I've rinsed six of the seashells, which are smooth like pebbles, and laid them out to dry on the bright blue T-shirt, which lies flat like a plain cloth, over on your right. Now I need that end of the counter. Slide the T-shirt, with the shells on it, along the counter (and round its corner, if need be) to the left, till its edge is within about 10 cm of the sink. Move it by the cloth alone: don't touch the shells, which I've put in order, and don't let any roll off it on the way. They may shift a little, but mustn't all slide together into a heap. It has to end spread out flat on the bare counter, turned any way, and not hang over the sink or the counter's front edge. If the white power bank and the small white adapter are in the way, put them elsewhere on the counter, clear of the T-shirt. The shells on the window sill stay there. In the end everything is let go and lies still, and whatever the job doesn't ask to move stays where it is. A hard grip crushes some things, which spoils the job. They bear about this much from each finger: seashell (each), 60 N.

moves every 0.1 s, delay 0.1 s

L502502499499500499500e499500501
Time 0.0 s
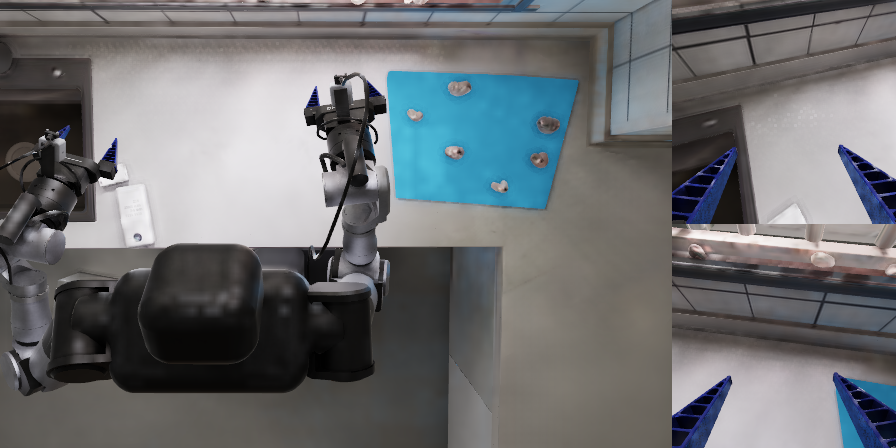C595 R505805301488560579599497517104e517799197 L372806273520559578597499476103e355778156

L509506498496501497500e496499504
L518513495492501495500e492498508
L525518491489502493500e489497511
L530522486486502492500e487496514
L531526481482501493500e485495517
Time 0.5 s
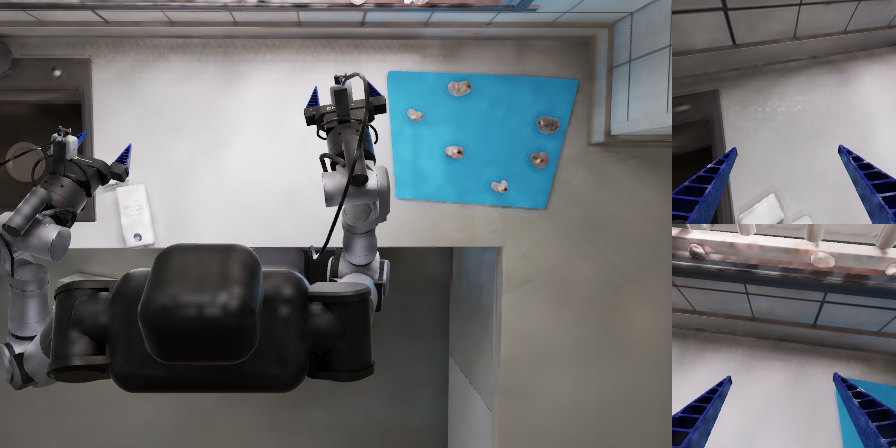C595 R505805301488560579599497517104e517799197 L378811271525566571596490475103e352777159

L529529475480500495500e483493520
L525529469478499496500e483491520
L519529463477498499500e483490521
L510527460477496502500e484489521
L502525458477494505500e485488520
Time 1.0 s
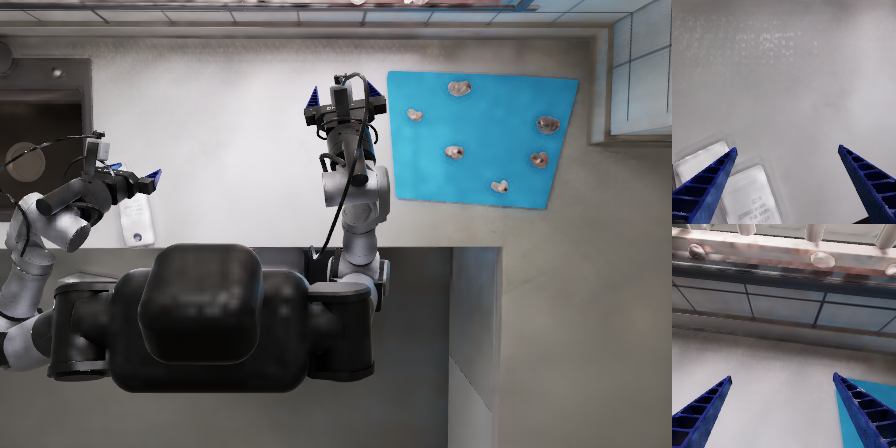C595 R505805301488560579599497517104e517799197 L391826256529586542596474486103e344774169

L494521459479493507500e486487520
L488517461481493509500e487486518
L484513464483493510500e489487516
L481509469487494510500e491488513
L481506474490495510500e493489510
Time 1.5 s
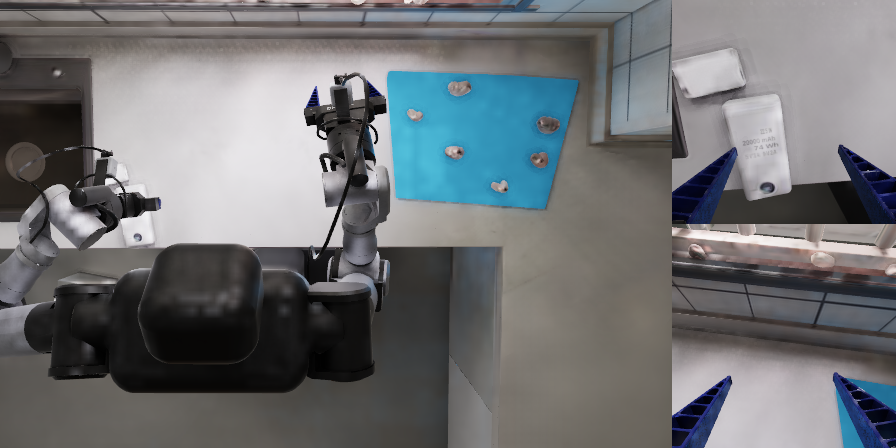C595 R505805301488560579599497517104e517799197 L386837235512599510599487508103e337767179

L485503481492496508500e495492509
L492501490496498504500e497496506
L497501497e499498502
L499501499
L499500500
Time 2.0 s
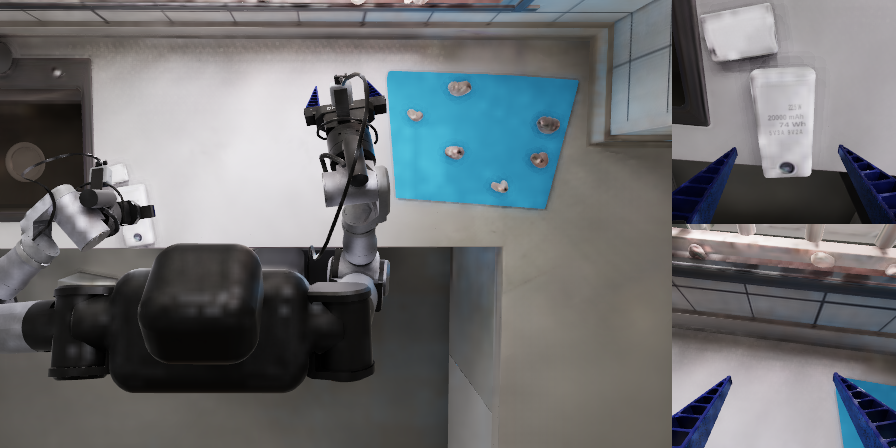C595 R505805301488560579599497517104e517799197 L380839226501600500599499515103e335764182

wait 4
L500512499
L501524498
L503526495499499500494
L502522496499499500494e503505501
L502513497e500500503
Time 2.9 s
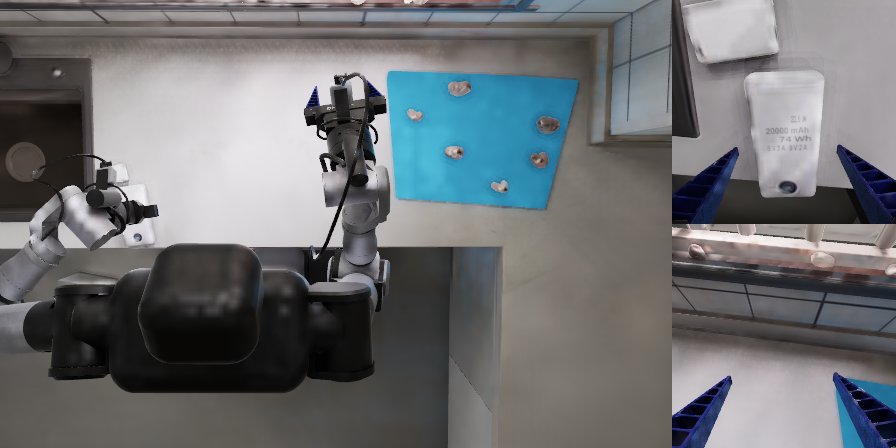C595 R505805301488560579599497517104e517799197 L380847226500600500599500516099e337766181

L500507499
L501506500
L501504500500500500460
L501501500500500500460
L501500500500500500471
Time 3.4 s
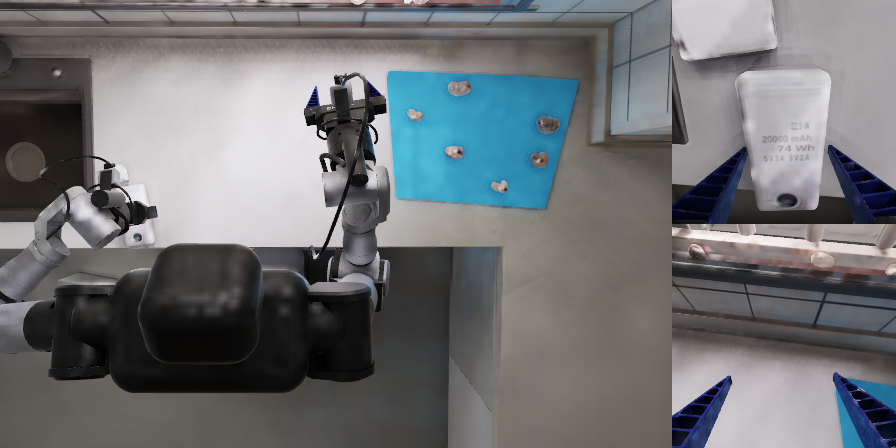C595 R505805301488560579599497517104e517799197 L380850226500600500599500517083e337767181

L501500500500500500485
L501500500500500500485
L501500500500500500485
L501493500
L501486500
L500482502
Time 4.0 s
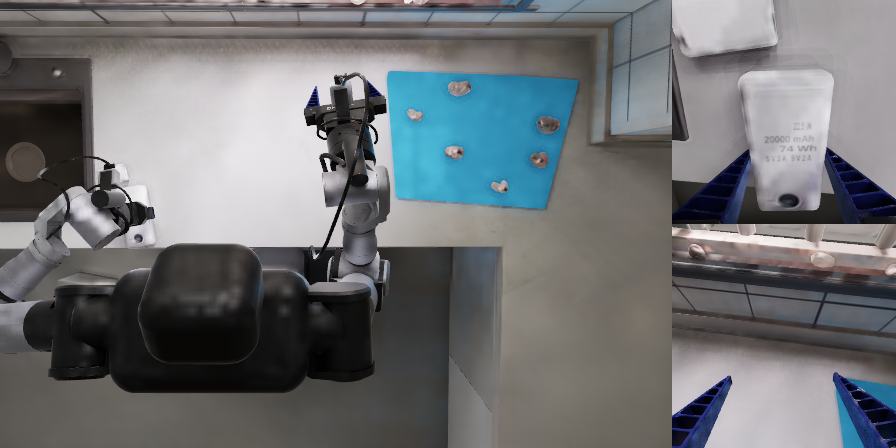C595 R505805301488560579599497517104e517799197 L380849225500600499599500517070e337767182

L500482502
L500489502e494490505
L499496502e496493504
L500499501
hold
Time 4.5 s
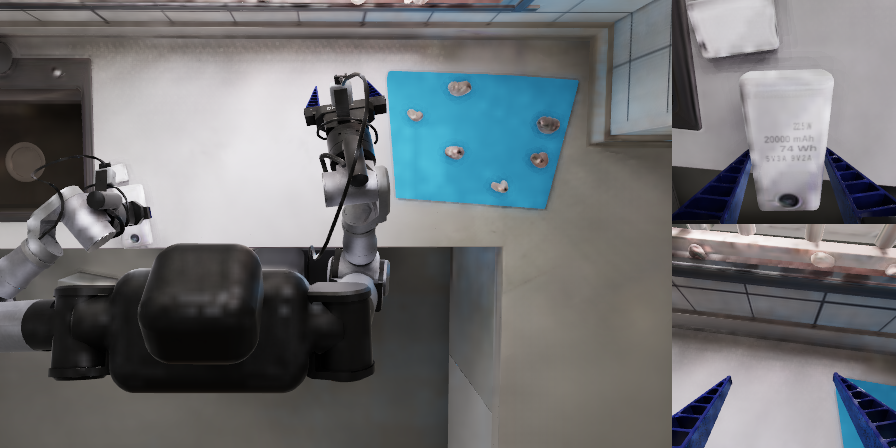C595 R505805301488560579599497517104e517799197 L380844226500600500599500517070e335763184

L503499499500507500490
L505499498500512500490
L507499498500516500490
L507499498500518500490
L508499498500519500490
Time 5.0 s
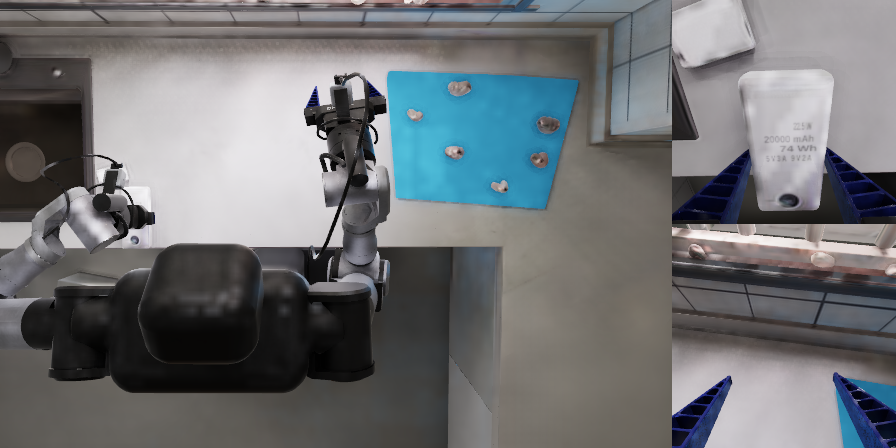C595 R505805301488560579599497517104e517799197 L382844225500600499600500499070e335763186

L507499498500519500490
L508499498500519500490e497494512
L507499498501518500490e497494513
L508499499501519500490
L508499498500519500490
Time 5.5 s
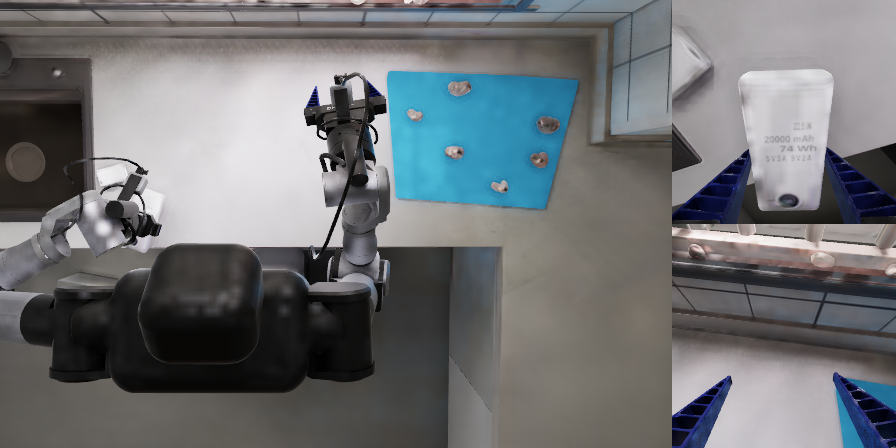C595 R505805301488560579599497517104e517799197 L386843223500600500594500465070e334762191

L508499498499519499490
L508499498499518499490
L508500498500518500490
L508500498500519500490
L508499497499519499490e500498513
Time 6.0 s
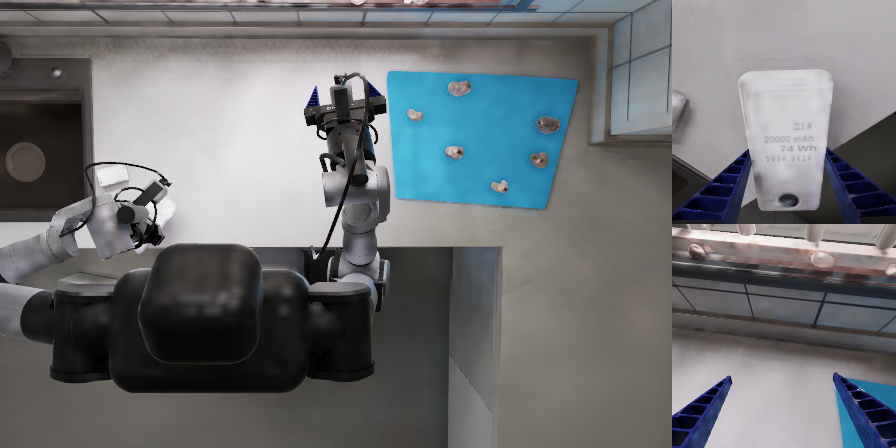C595 R505805301488560579599497517104e517799197 L390844222500600498576499435070e335763196

L508499498500518499490e500497514
L507499498500519500490
L508499498499519500490
L508499498499519499490
L508500498500519499490
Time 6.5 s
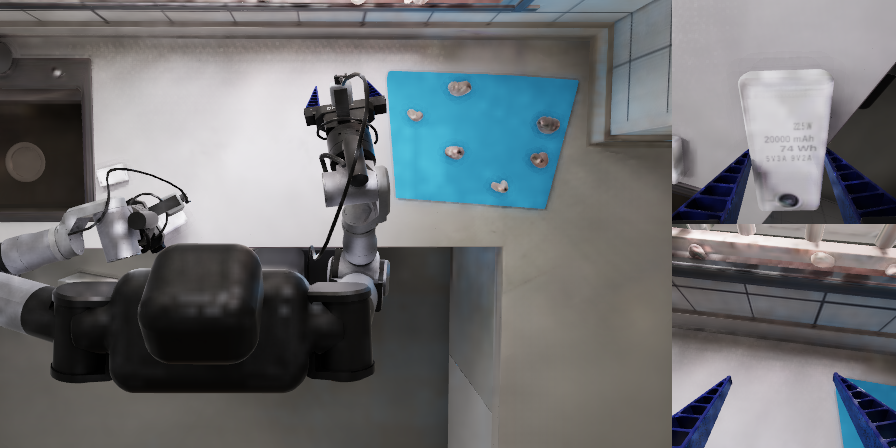C595 R505805301488560579599497517104e517799197 L394843221500600497549497413070e336763201

L509501498500518499490
L509501497500518499490
L508503498501519500490e504500513
L508505497501519500490e504500513
L506510499502515500490
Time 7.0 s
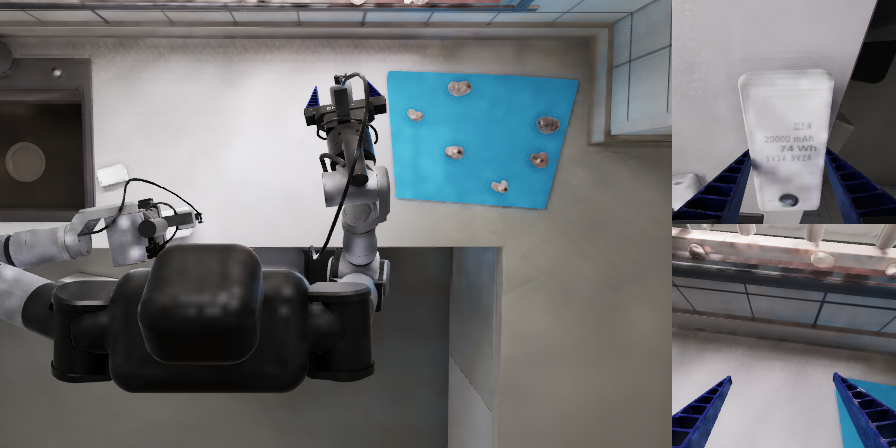C595 R505805301488560579599497517104e517799197 L397844219499600497520497402070e338765205

L503515499502510500490
L501513498501506500490
L500509498500504500490
L500504500500502500523
L500501500500500500523
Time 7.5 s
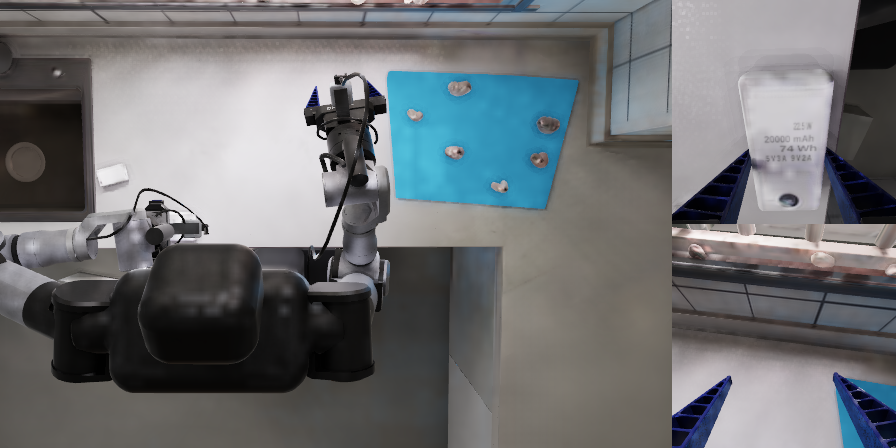C595 R505805301488560579599497517104e517799197 L399850219500600500502500400070e339766206

L500500500500500500516
hold
hold
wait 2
L500489500499500500500
L500479500497500500500
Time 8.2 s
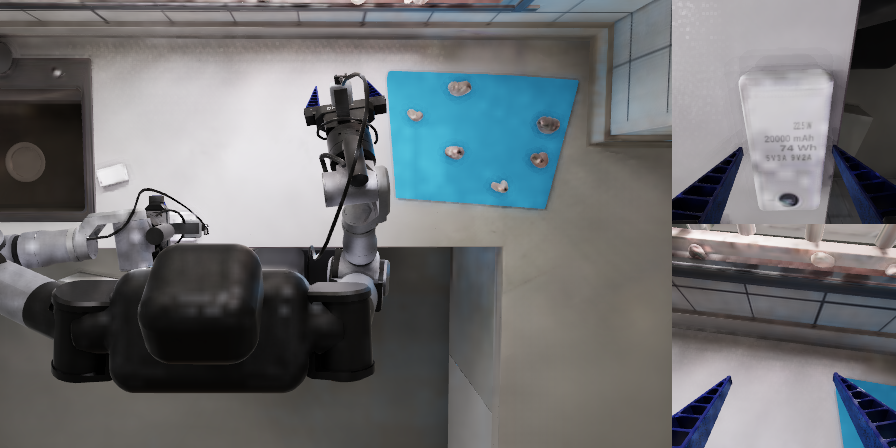C595 R505805301488560579599497517104e517799197 L399849218499600499501499400091e339766207

L501474503495500500500
L500474503493500500500
L500485504e499488514
L499496504e499493507
hold
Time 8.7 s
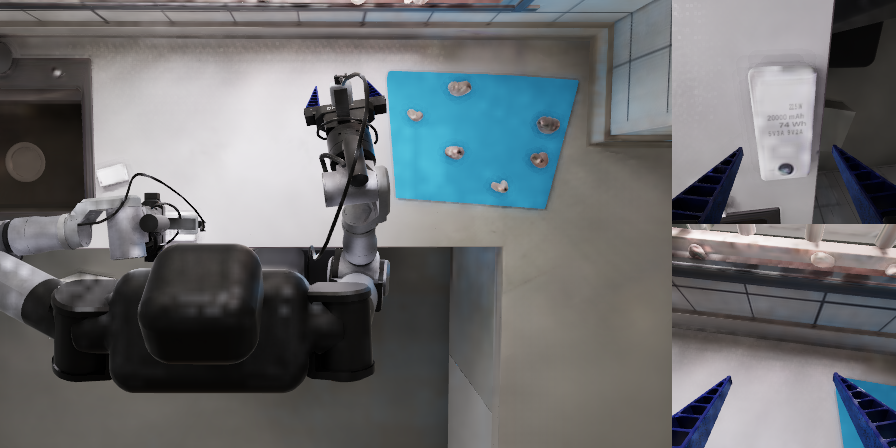C595 R505805301488560579599497517104e517799197 L399840219499600491502491400091e339761212

hold
hold
L494502505500499500500e497495499
L477508519499494502500e491485496
L455512540499488503500e486473492
L438509558503483502500e483463489
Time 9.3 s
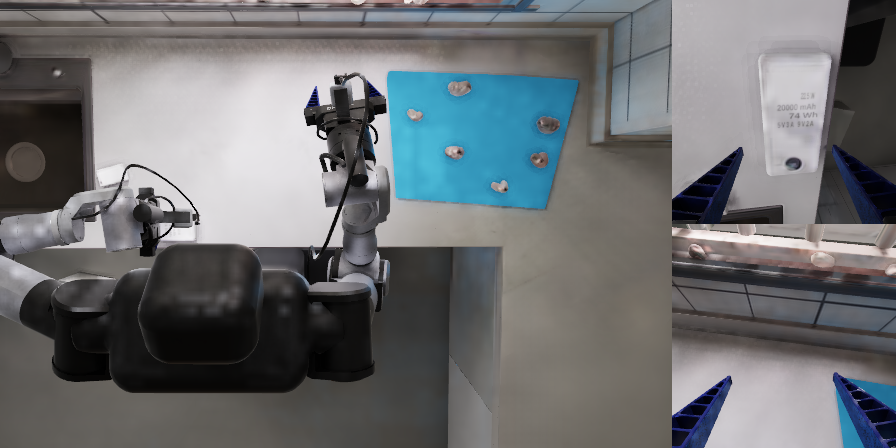C595 R505805301488560579599497517104e517799197 L395841221499599489504489401091e337758212

L429500567507481502500e485460488
L433491562509483501500e489466490
L453489544508488501500e494477493
L478495519504495501500e498491497
L496499504
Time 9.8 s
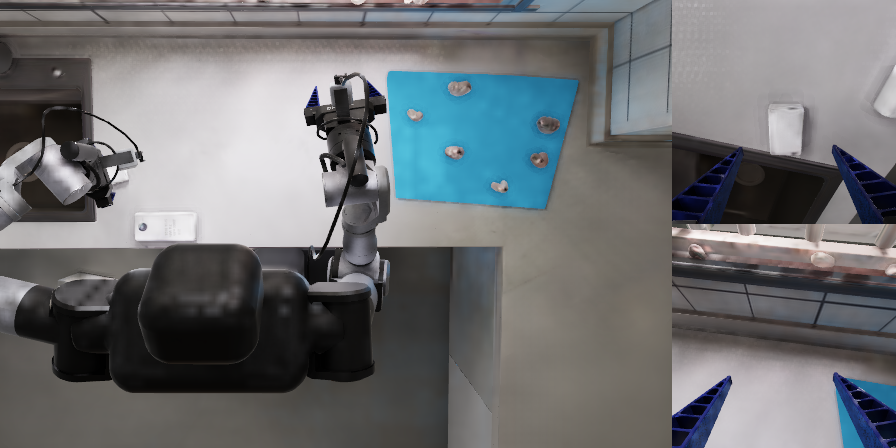C595 R505805301488560579599497517104e517799197 L366840251500600500531500405091e331741207

hold
hold
hold
L499511499500501500489
L500521498500503500489
L500516496499502500494
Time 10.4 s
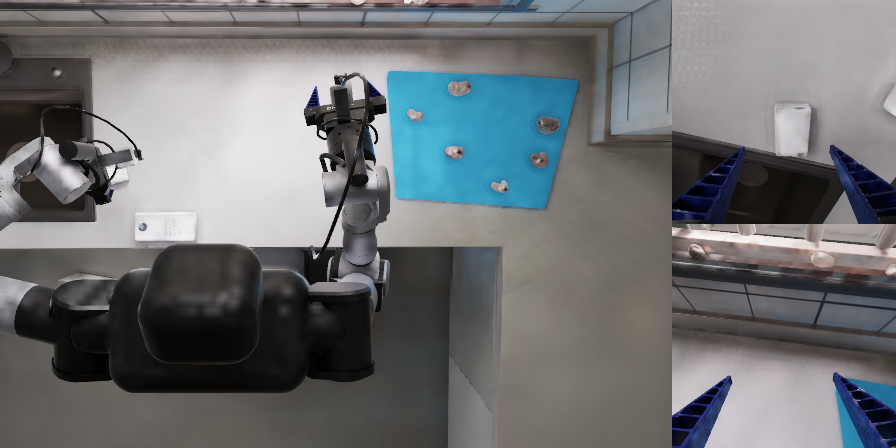C595 R505805301488560579599497517104e517799197 L366843252500600501529501404084e331742207

L500514497499501500487
L500516499500502500488
L501513497499501500494
L500507498
L499506499500501500500
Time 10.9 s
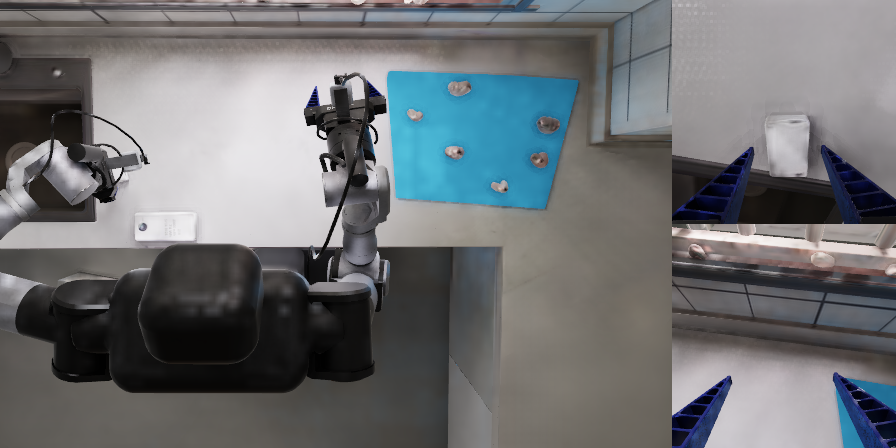C595 R505805301488560579599497517104e517799197 L366849251500600500527500404069e332747207

L499504500500501500460
L499502499500500500460
L500501500500500500470
L500501499500500501484
L500501499500500501484
